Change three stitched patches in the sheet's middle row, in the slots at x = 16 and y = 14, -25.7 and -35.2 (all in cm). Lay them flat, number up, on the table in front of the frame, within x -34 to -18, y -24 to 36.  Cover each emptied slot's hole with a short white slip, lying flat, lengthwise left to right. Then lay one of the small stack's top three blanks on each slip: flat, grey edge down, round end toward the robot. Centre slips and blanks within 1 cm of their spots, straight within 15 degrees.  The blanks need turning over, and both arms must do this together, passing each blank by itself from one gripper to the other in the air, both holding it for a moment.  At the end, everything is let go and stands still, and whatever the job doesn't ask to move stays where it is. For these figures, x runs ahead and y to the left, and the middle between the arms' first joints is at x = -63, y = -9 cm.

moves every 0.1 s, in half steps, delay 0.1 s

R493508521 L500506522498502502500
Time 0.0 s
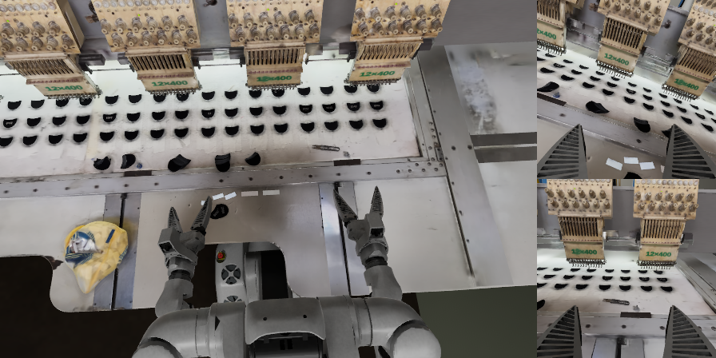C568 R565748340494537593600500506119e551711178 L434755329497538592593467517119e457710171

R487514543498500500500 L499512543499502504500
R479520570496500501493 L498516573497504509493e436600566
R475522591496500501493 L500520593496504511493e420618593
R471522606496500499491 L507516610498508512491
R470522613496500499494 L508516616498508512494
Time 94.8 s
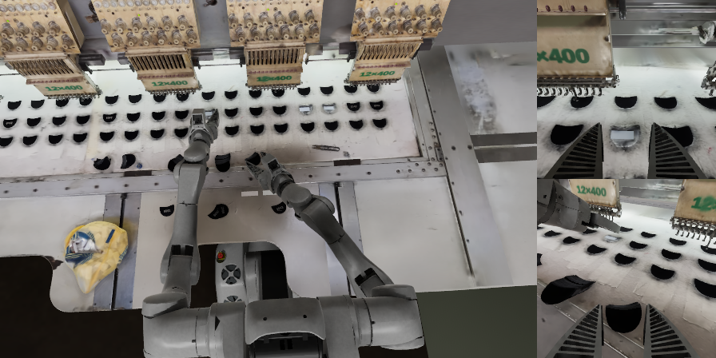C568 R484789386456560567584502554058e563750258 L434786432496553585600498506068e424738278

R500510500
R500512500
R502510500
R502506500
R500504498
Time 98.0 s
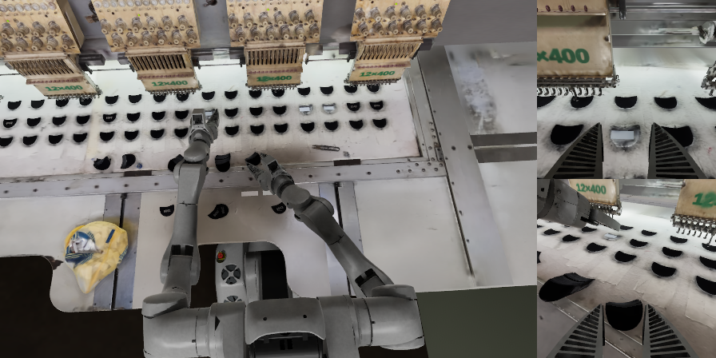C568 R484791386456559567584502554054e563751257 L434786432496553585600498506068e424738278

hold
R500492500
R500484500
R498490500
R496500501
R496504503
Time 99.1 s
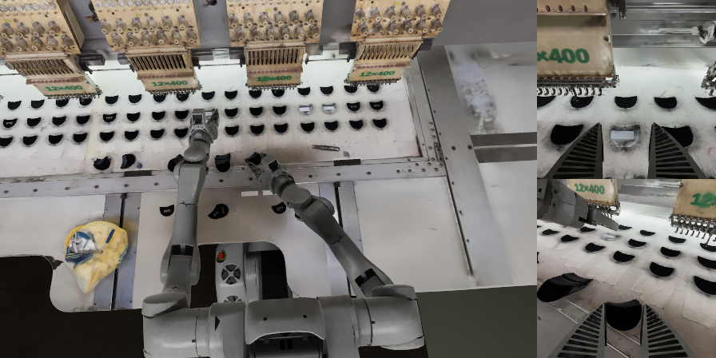C568 R484790386456560567584502553048e563751257 L434786432496553585600498506068e424738278

R496500499500498500495
R496498499500500500495
R496498499500500500495
R498500500500500500495
R500500500500500500508
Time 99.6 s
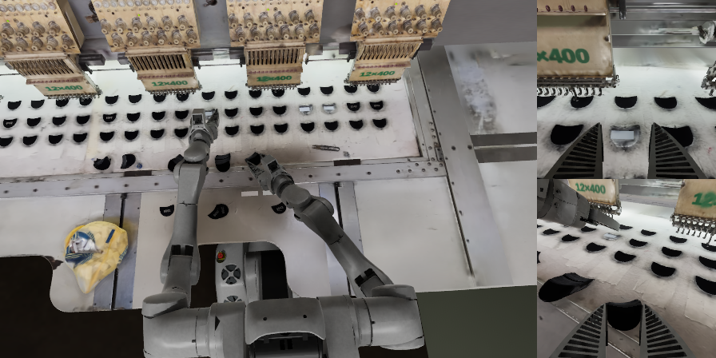C568 R484790386456560567584502554046e563751257 L434786432496553585600498506068e424738278

hold
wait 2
R502500498
R503500495
R507500493
R509502490
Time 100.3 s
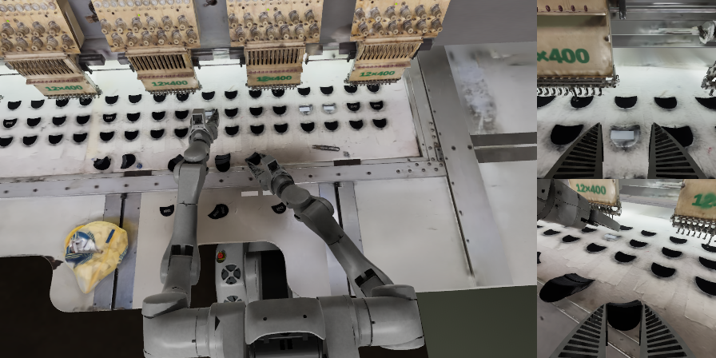C568 R484790386456560567584502554046e563751257 L434786432496553585600498506068e424738278

R509502492
R509502492
R508502497
R508502499
R506502501500500500514
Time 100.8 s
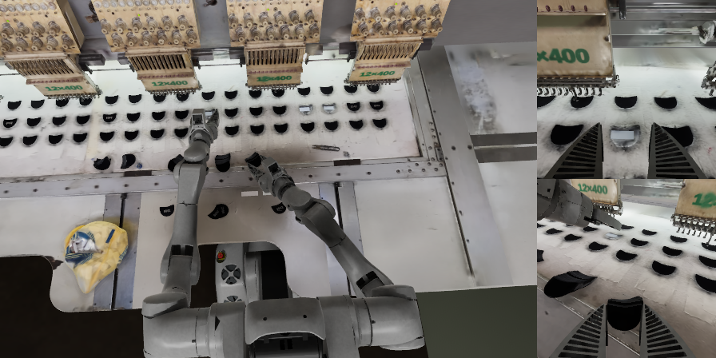C568 R484790384456560567584501554046e564751256 L434786432496553585600498506068e424738278

R506502501500500500508
hold
hold
hold
hold
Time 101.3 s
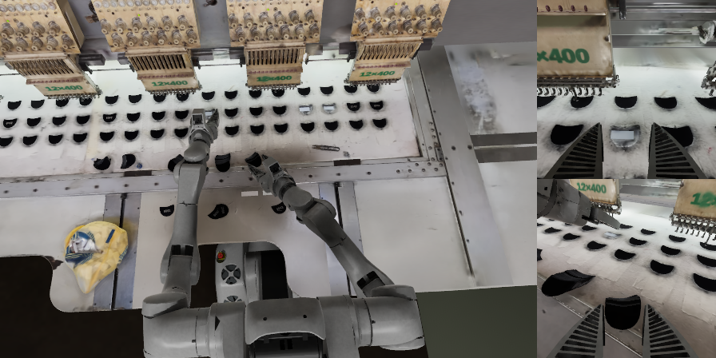C568 R485790384456560567584501554054e564751255 L434786432496553585600498506068e424738278

hold
R500500498
R501502496
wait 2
R500500500500500500495
R500498500500500500495
R500498500500500500495
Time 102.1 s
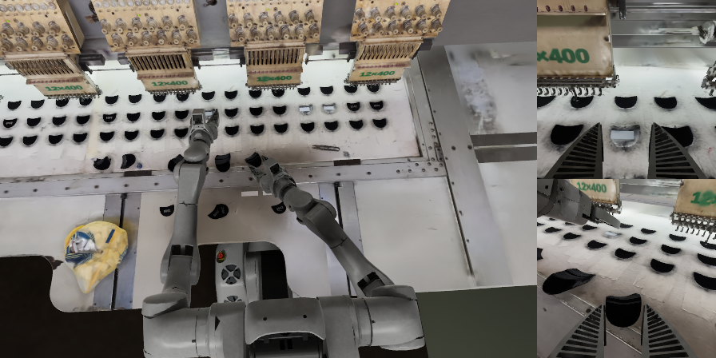C568 R485791383456560567584501554050e565751255 L434786432496553585600498506068e424738278

R500500500500500500495
R500502500500500500495
R500502500498500500495
R500500500500500500495
R500500500500500500495
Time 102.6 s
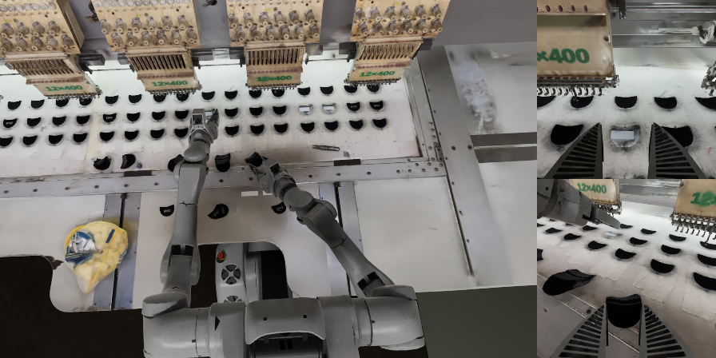C568 R485790383456560567584502554044e565751255 L434786432496553585600498506068e424738278

R500500500500500500508
hold
hold
hold
R500486500
R500472500
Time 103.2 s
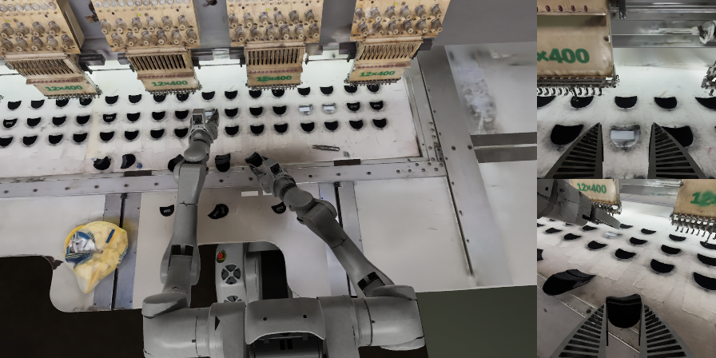C568 R485790383456560567584502554044e564751255 L434786432496553585600498506068e424738278

R497454507496504513500
R495446509494508523500
R492462503491508528500
R490478500489508530500
R490480504489508530500 L509492484502500486500
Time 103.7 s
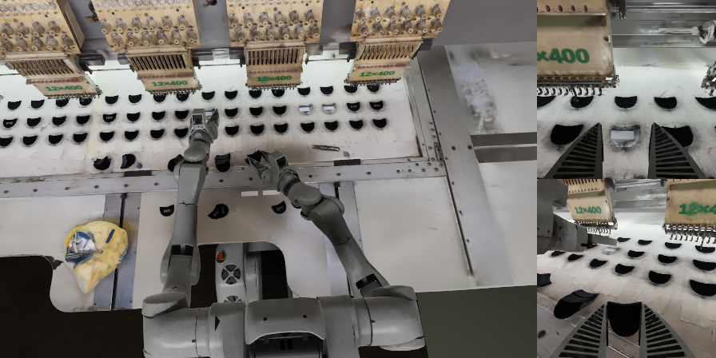C568 R485781385450556566585517549044e560751254 L434786432496553585600498506068e424739277

R490484504489508530500 L521484470501500469500
R493484505491508530500 L534488460500502464500
R492484503489510532500 L538488459500504462500
R493484505489510532500 L535488457500502462500
R491482506489508532500 L535488457502502461500
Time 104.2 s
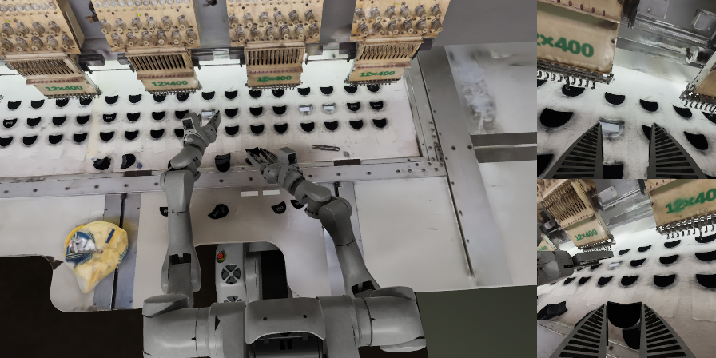C568 R484777387441547566580544540044e554751251 L439781425511550586595470506068e425742270

R493482505489508530500 L539488457501502459500
R493482505491510530500 L535488456500502462500
R493482505491510532500 L537486457500504462500
R495484507489510532500 L538486459502502461500
R495484507489508530500 L536486459502502461500
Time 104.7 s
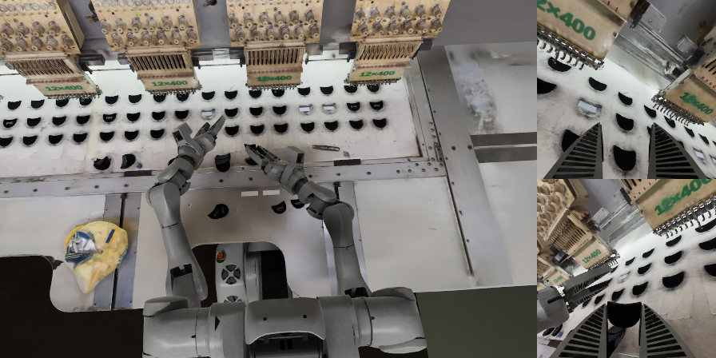C568 R483772388435535568568567529044e547750248 L446777415528542586579439504068e429746261

R493482507489508530500 L537486457499502460500
R495482507489510530500 L533484458500502462500
R495480507491510532500 L538482459502502461500
R495480507491510532500 L536484459501502459500
R497484507489510532500 L535484457501502459500e504506465
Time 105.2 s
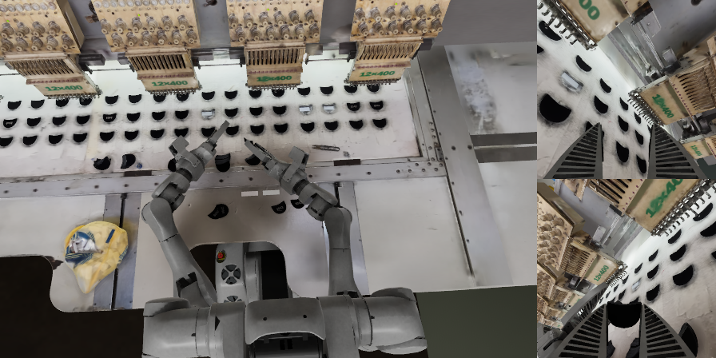C568 R482768390433523570549585518044e540748247 L454771405541528586553415503068e436749253

R495482507489508532500e493498493 L535486457500502462500e495504460
R495482509489508530500e501500494 L519498458498500464500
R499490508488510526500 L520492460498500462500
R497488507489510528500 L534488460500502462500
R499488508491510530500e496498490 L536488463500502464500e498502466
